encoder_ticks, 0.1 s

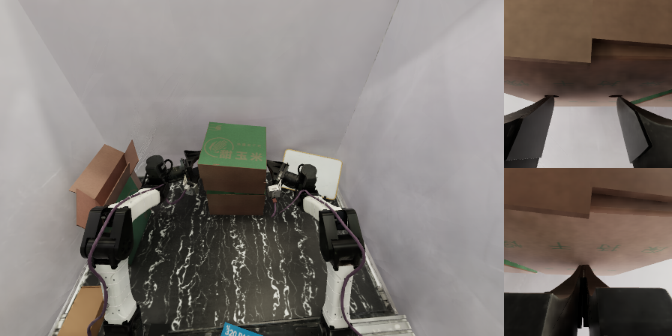R joints 6 122 82 46 -59 -91, 561 -120 255, 42 91 4, -12 1 99, 0. L joints -1 119 84 34 65 90, 558 154 267, 41 -91 0, 0 0 -100, 76. Camera -78 -56 867, 71 0 -71, 2 -100 1
2114,3442,2981,2575,1371,1016,0,2031,3403,3009,2436,2782,3067,76

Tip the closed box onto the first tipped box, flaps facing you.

2090,3439,2957,2590,1348,1022,0,2048,3404,2982,2421,2789,3070,77
